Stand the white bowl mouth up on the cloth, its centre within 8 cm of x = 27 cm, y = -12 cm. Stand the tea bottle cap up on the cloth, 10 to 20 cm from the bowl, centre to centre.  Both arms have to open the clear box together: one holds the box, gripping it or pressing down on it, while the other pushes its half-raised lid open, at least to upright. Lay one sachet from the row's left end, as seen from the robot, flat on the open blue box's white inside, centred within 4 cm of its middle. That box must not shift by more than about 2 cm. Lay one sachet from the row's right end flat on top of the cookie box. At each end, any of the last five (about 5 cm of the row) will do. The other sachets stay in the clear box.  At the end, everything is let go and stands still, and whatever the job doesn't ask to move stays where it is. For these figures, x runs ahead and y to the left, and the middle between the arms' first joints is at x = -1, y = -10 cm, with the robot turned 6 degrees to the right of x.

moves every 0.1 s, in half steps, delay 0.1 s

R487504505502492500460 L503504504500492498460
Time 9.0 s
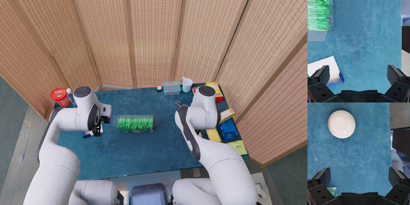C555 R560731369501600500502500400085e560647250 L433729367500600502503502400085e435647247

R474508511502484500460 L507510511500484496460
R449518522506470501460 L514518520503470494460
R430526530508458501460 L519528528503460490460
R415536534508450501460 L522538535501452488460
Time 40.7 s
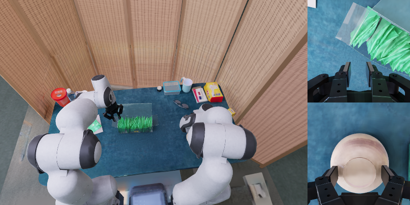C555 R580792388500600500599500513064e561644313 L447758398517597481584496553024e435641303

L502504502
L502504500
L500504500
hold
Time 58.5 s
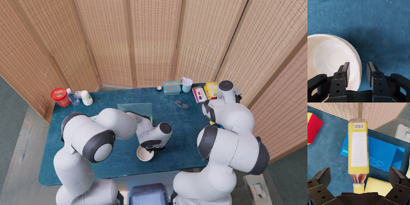C555 R623752414533593517547499412085e568642305 L505795357482598498598518512036e446648319

hold
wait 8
R502510498 L502478498
R504518500 L508456499
R508530503 L506426501
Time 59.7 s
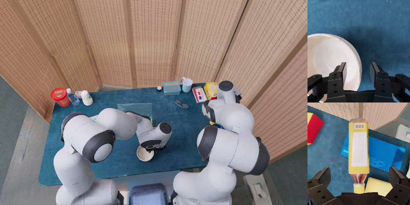C555 R623752414533593518548500412085e568642305 L506794356482598497597518513036e446647316

R511540507 L501400508
R515548512 L494386517
R516554516 L461396523506504503500
R516554516 L433412524505504505500
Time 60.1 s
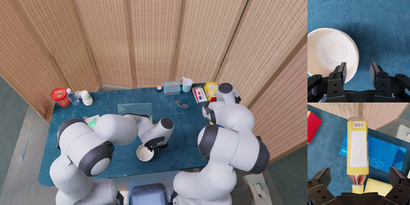C555 R624757414533593518548500412085e569642307 L508781357484599495598517513036e448643304

R518554518 L409428523505504505500
R516540518 L420454514505504505500
R516538518 L414464512506502503500
R518538520 L410466509
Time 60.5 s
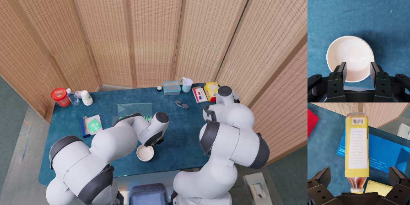C555 R625763414533593518548500412085e571644311 L498773360482598497597518513036e450641287

R521542523 L402464508
R519536522 L423470505
R521538525 L423468501
R521540525 L422468497
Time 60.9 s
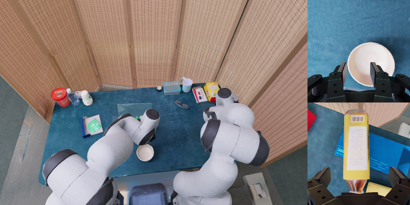C555 R626766414533593518548500412085e572645313 L488769362482598497597519514036e450641278

R523544527 L410466497
R521538525 L428474495
R521540525 L424474493
R523540527 L421476490
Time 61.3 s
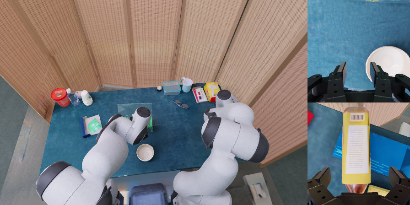C555 R627772415532593518548500412085e574647317 L475766363481598497597519514036e450641270

R523544527 L411476489
R521536525 L431480490
R521538525 L427482487
R521538527 L423482485
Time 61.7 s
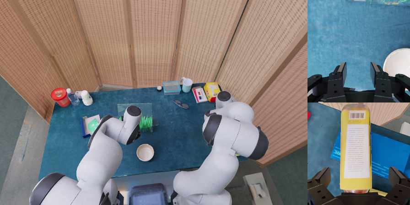C555 R629776415532593518548500412085e576649320 L464763362481598497597519513036e449642264

R523540527 L409482483
R521534525 L427484485
R521536525 L421484486
R521536527 L415484486
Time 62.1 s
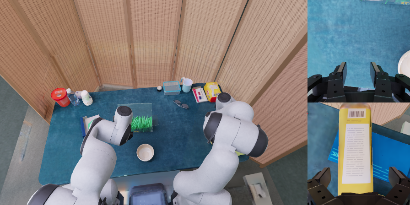C555 R630780416532593518548500412085e578651323 L454761361482598497597518513036e448644259

R521538527 L407484487
R519534526 L417488488
R519532524 L423488489
R517530524 L433490488
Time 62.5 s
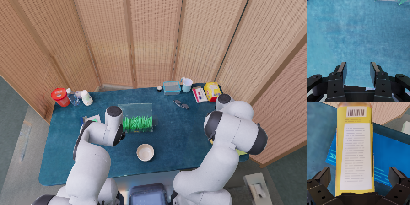C555 R631783417532593518548500412085e579653326 L443760360483598497598517514036e449645255

R517526524 L439490489
R517524524 L445492489
R515522524 L451492490
R515520522 L457492491
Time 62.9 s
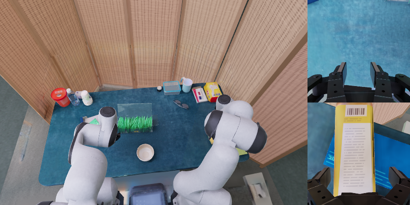C555 R632786417532593518548501412085e580654328 L437760359483598497598517514036e449646253

R513518522 L461492491
R513518522 L463494493
R513518522 L463494493
R514518520 L463494493
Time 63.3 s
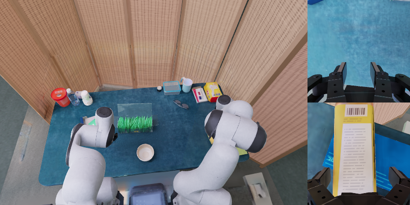C555 R633787418532593518548501412085e581655328 L434759358483598497598517514036e449647252

R512516520 L468494494
R512514520 L474494495
R510512519 L481496494
R510510519 L483496494
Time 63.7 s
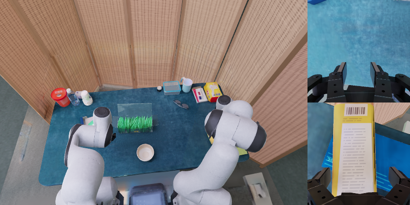C555 R633787418532593518548501412085e581655329 L432759358483598497598518513036e450647251

R510510519 L485496494
R510510517 L490496497
R507510513 L494498497
R505506507
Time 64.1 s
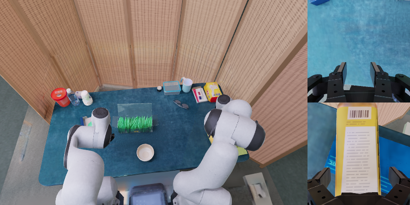C555 R634788420533593518548500412085e581656331 L430758357482598498598518513036e451648250

hold
hold
R500496496
R498496496
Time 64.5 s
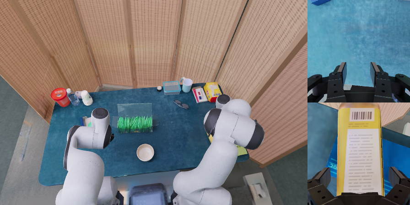C555 R634789421533593518548500412085e581657332 L430758357482598498597518512036e451648249

R498496496
R498496496
R498496496
R498496496
R498496496
R498496496
R498496496498500500460
R498496496498500500460
R497498496498500500460
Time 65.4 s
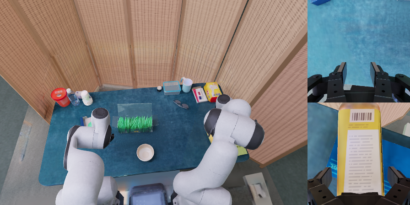C555 R635789421533593518548500412077e581657332 L430758357482598498598518512036e451648249

R497500496498500502460
R497500496498500502460
R497502496500500502460 L502500502
R497502496500500502460 L502498504
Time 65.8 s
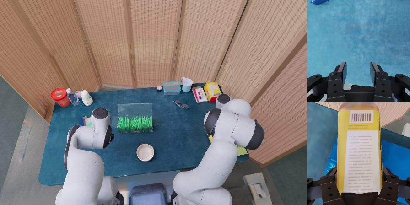C555 R635789421533593518547500412054e581657332 L430759357482598498598518512036e451648250

R497502496500500502460 L502498504
R497502496 L502498504
R497502496 L502498504
R497502496 L502498504
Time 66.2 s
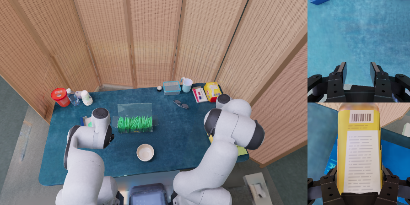C555 R635789421533593518547500412054e581657332 L430759357482598498598518512036e451648250

R497500496
hold
R498500498
hold
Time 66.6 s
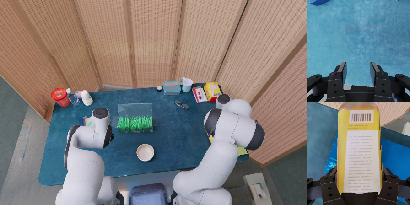C555 R634789420533593518547500412054e581657331 L430758357482598498598518512036e451648250

hold
R502486500
R500470500
R479442489497500510490
